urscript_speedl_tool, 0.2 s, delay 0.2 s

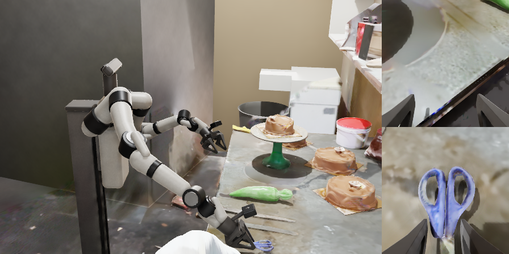R 200 831 1149, 77 64 -1, -1 -1 -100, 31. L 143 789 1842, 58 50 -64, -74 -1 -67, 59. Base. Camera 871, 0 34 94, 100 0 0

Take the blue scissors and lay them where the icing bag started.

speedl(in_tool([0.038, -0.012, 0.010, 0.03, 0.10, 0.00]), a=5) # right
rq_move(95) # right
speedl(in_tool([0.001, -0.002, 0.000, 0.00, 0.00, 0.00]), a=5) # left
rq_move(84) # left
set_base([0.000, 0.000, 0.00])
